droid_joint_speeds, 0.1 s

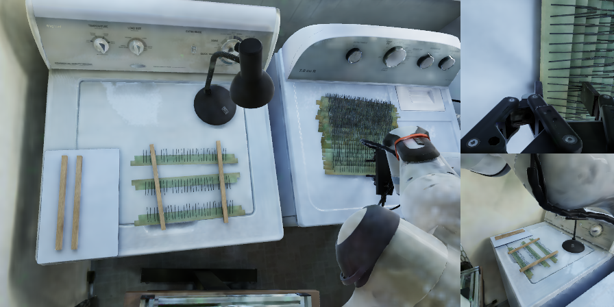R joints -19 37 -26 -106 42 142 15, 499 -449 20, 21 1 -98, 98 4 21, 47. Camera 278 222 875, 26 -20 -95, 2 -98 21

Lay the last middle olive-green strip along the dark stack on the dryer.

[0.00, 0.00, 0.00, 0.00, 0.00, 0.00, 0.00, 0.30]
